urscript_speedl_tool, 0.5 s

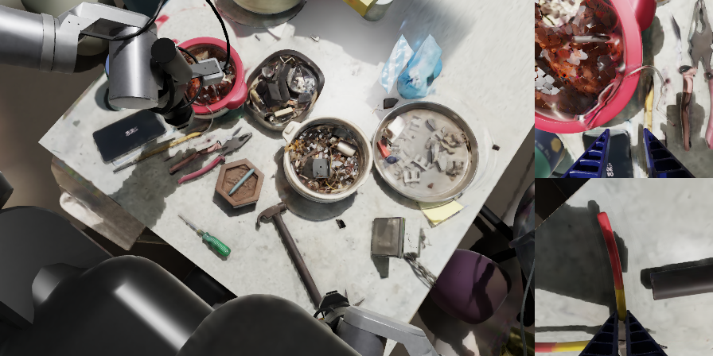R 145 868 -129, -1 100 -1, -31 0 95, 8. L -179 780 300, 8 99 14, 41 9 -91, 32. Camera 889, 0 98 19, 100 0 0

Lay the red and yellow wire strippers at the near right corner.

speedl(in_tool([0.002, -0.004, 0.010, 0.01, 0.01, 0.01]), a=5) # right
rq_move(255) # right
speedl(in_tool([-0.018, -0.119, 0.008, -0.08, -0.09, 0.20]), a=5) # left
rq_move(171) # left
